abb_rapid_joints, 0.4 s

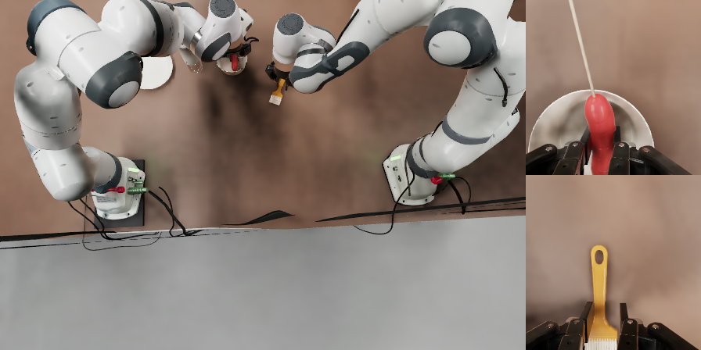R joints 32 26 20 -127 -19 150 89, 320 -84 27, -1 0 -100, -40 -92 0, 31. L joints -64 31 17 -119 -4 155 -47, 437 94 33, 15 -1 -99, 2 -100 1, 24. Camera -214 14 1116, 17 -1 -98, -5 -100 0
T_ROB_R: MoveAbsJ [32.2,26.5,20.4,-126.9,-18.8,149.9,89.1], vmax, fine, tool0;
T_ROB_R: g_MoveTo 30.5;
T_ROB_L: MoveAbsJ [-64.1,31.2,16.9,-119.2,-4.2,155.3,-46.6], vmax, fine, tool0;
T_ROB_L: g_MoveTo 24.5;

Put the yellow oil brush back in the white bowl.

T_ROB_R: MoveAbsJ [33.7,29.3,18.9,-124.9,-20.7,150.5,90.2], vmax, fine, tool0;
T_ROB_R: g_MoveTo 30.4;
T_ROB_L: MoveAbsJ [-62.4,24.9,18.3,-116.3,-3.5,144.6,-43.7], vmax, fine, tool0;
T_ROB_L: g_MoveTo 0.5;
